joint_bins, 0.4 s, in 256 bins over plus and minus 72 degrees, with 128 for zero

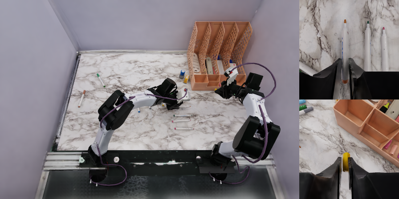R joints -25 80 54 -24 -47 -44, 347 -343 146, 69 49 -53, 59 -81 1, 11. L joints -48 121 80 -4 29 27, 299 -129 44, 4 -78 -62, -100 -3 -1, 12. Camera -160 44 959, 48 -1 -88, -1 -100 0

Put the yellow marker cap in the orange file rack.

127 149 141 150 156 154 0 128 132 127 131 128 128 0
